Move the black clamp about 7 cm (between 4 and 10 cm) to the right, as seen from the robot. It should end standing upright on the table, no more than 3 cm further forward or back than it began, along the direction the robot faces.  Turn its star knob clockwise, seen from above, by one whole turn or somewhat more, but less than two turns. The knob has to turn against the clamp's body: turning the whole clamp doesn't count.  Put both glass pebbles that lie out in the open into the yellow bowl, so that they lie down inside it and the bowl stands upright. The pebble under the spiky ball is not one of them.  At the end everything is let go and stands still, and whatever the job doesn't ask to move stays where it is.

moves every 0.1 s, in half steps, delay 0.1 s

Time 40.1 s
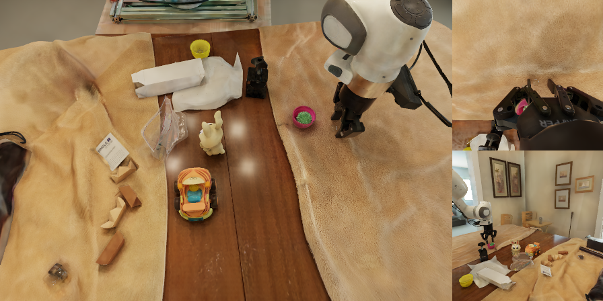C563 R570666349500600500506500400049e509544435

R499498504
R499496504
R497496505
R497498505
R497498505
R496498503
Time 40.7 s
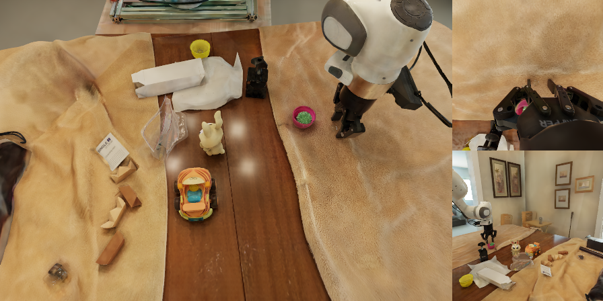C563 R570666349500600500507500400049e509544435

R498498502
R498496502
R498496502
hold
hold
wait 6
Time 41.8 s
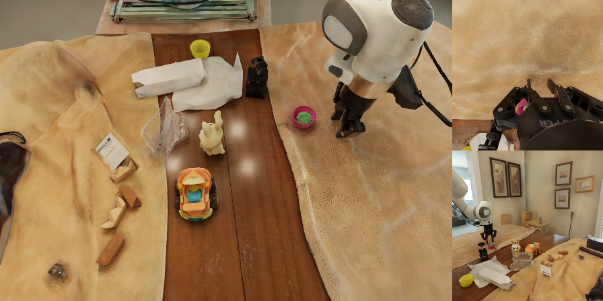C563 R570666350500600501507501400049e509544435

hold
R496502501
R494508503
R493512505
R493516505
R493518505500500502500
R494518503
R496520503
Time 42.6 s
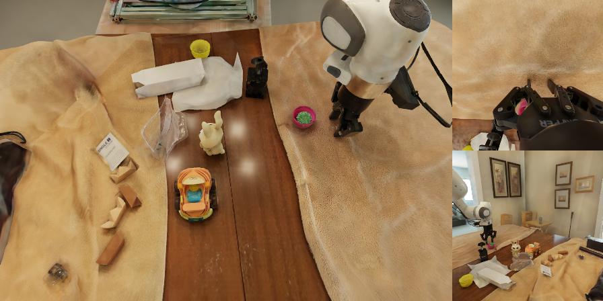C563 R569667351499600502507502400049e509544435

R498520500500500502500
R498520498
R499518496500500500460
R499518496500498500460
R501516496500498500460
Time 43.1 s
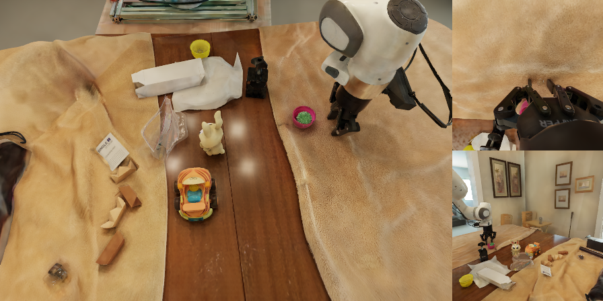C563 R569668352498600503507503400041e509544435

R501516494500500500465
R501514494500500500474
R501514494500500500483
R501498494500500500483
R501482494500500500483
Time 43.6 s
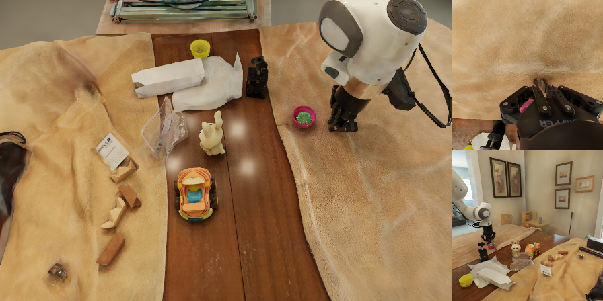C563 R568668352498600503507503400018e509544435

R501440494
R501398494
R496354501500498500490
R487326508500494500490
R460328527502474500490
R436340545502456500490
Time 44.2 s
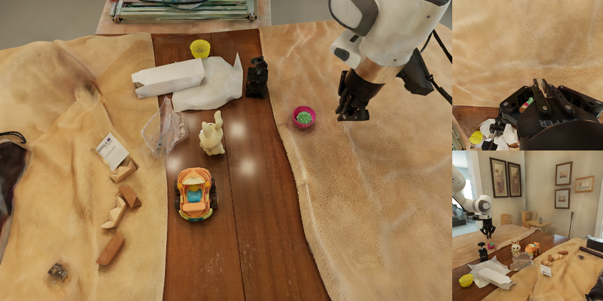C563 R569651351499600504509504400018e505537439

R400380569504444501490
R372412588504438501490
R357448602506436501490
R350470614506434499490
R349482618506432497490
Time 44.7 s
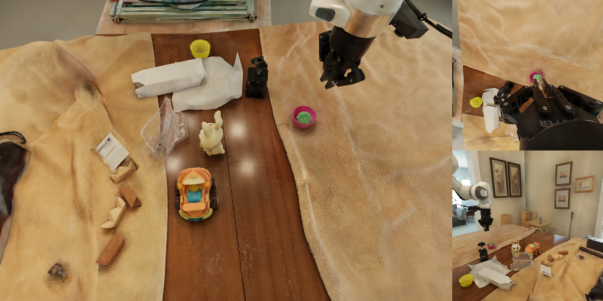C563 R556633359499600507538507408018e494523448

R351488615503432495490
R354488611501432494490
R356488609499432492490
R357488606499432492490
R357488604496432490490
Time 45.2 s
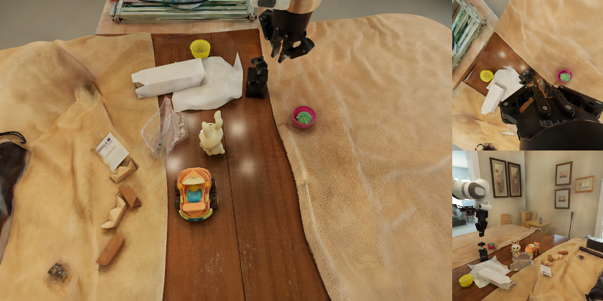C563 R527632380497599515575512435018e478511463

R357488602496432490490
R356488600496432490490
R358494600496432490490
R360502600496432488490
R368526596496438488490
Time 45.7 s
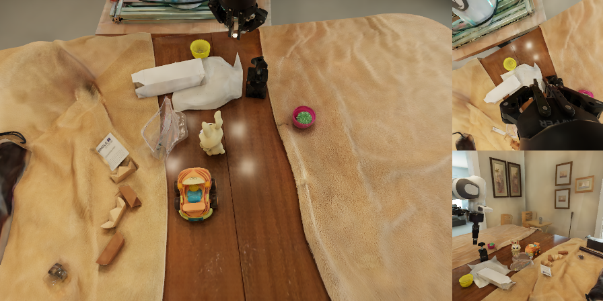C563 R502632398496598519596509472018e464507480

R377548593496444490490
R401582579493462493490
R424610567491478495490
R451614546491488497490
R469608531492494499490
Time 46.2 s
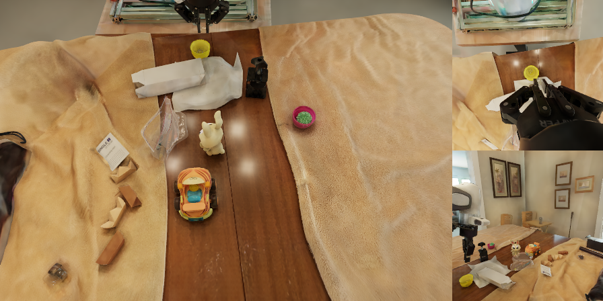C563 R483645415497598521600504498018e456506490

R481572509492496501490
R487542494492496503490
R490516485494496503490
R491504481492498501490
R493498481492498501490
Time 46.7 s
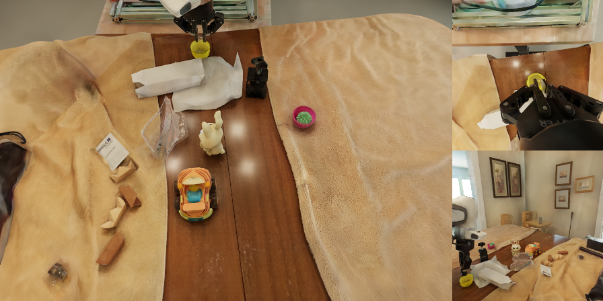C563 R481656420497598520600503499018e459506484

R493498481492498501490
R492498485494498501490
R494500491
R497500494
R498500498
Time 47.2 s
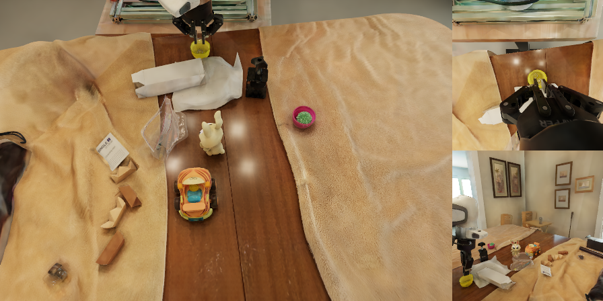C563 R480656417496598517600504500018e459506484

hold
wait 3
R500516498
R497530496
R498540498
R497544505
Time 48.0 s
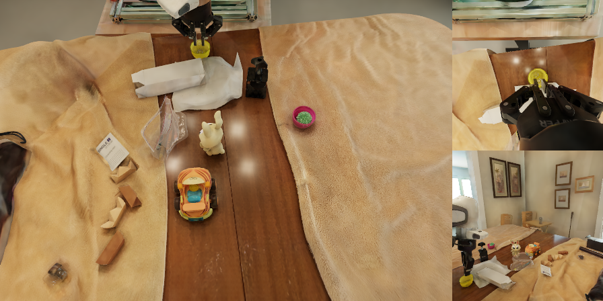C563 R480658416497599516600504500018e460506482

R499538506
R501532506
R503520504502498500514
R505512503502496498507
R506506501502498498507
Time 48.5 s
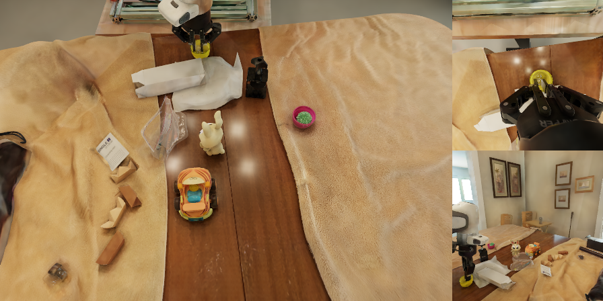C563 R479663417495599516600505500022e462507476

R506504501
R508502501
R508502501
R508490499
R508476497
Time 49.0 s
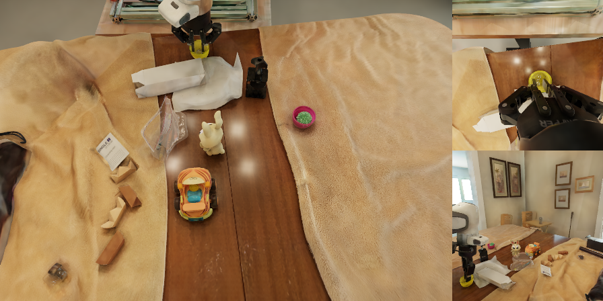C563 R479664417495599517600504501025e462507476

R509452490
R508426489
R508396487502502500536
R508376485502502500536
R506378489500502500540
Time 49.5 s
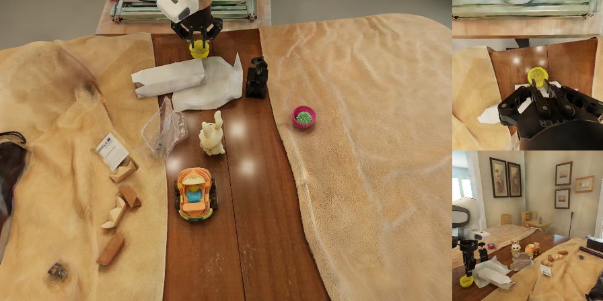C563 R480656415496598517600504500032e460507482

R505388491500502502540
R500422500500502502540
R497452505501502504533
R493474507501502506524
R493484509503502506514
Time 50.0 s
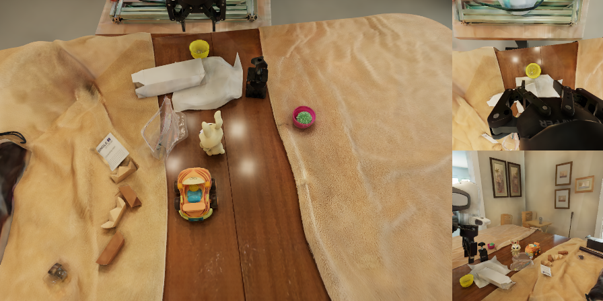C563 R481642412499599516600501501079e454507494

R491488510503502506505
R491488508503504506500
R493486505501504506500
R494488501
R496492499
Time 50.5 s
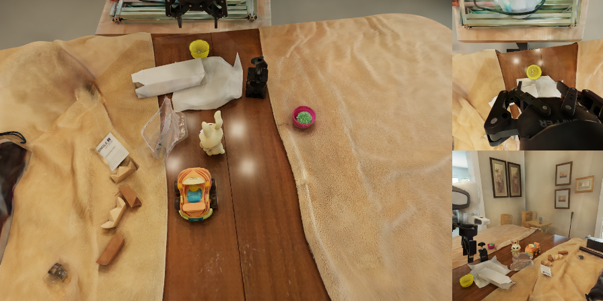C563 R481641413497598517600503500089e454507495

R498496498
hold
hold
hold
hold
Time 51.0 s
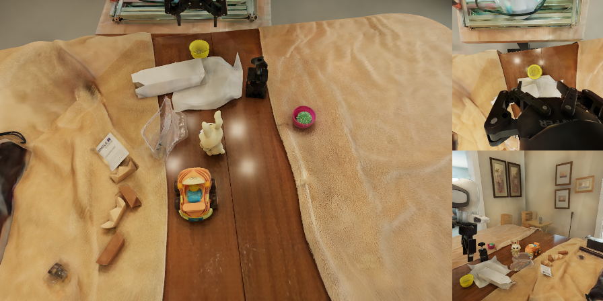C563 R480640413496598517600504499089e454507496

hold
hold
hold
hold
hold
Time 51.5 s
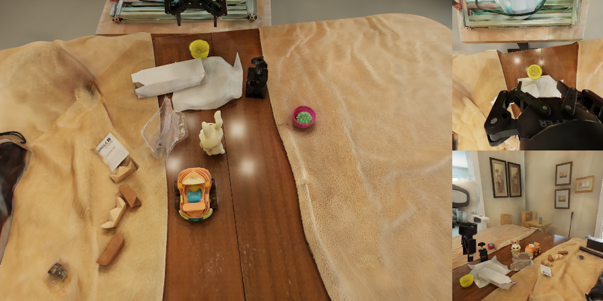C563 R480640413496598517600504499089e454507496

hold
hold
hold
hold
hold
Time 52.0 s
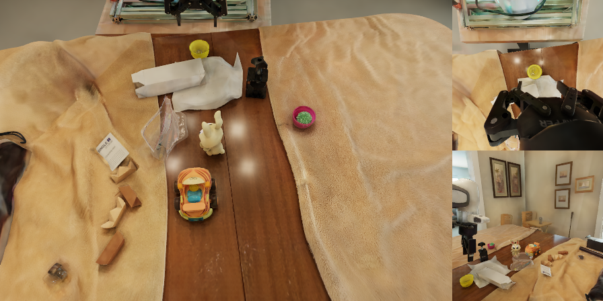C563 R480640413496598517600504499089e454507496

done
